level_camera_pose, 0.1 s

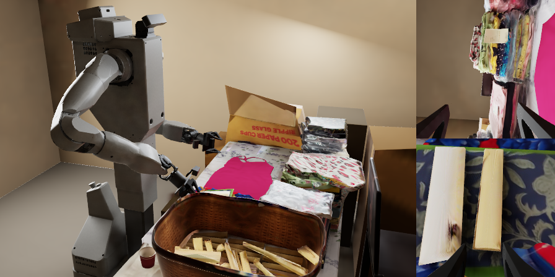R -43 817 1500, 74 65 -16, -22 0 -98, 35. L 59 739 1915, 73 2 -68, -8 99 -6, 68. Camera 961, 0 34 94, 100 0 0
R489704625574565484478500402035 L515685729573502432492599494068

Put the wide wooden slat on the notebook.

R489701625574565483478500403036 L515684729573502432492599494068
